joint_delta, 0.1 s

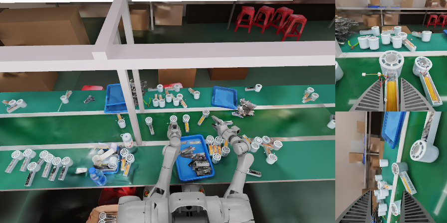R joints -65 -8 28 -106 117 -40 -54, 663 -301 153, 88 29 -38, -36 -12 -93, 64. L joints 61 -18 22 -108 -3 62 29, 667 4 91, 84 -2 -54, -2 -100 1, 36. Camera -121 78 1242, 63 -2 -78, -2 -100 1

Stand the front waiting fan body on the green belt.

R500500500500500500500501 L457488506607480434537489
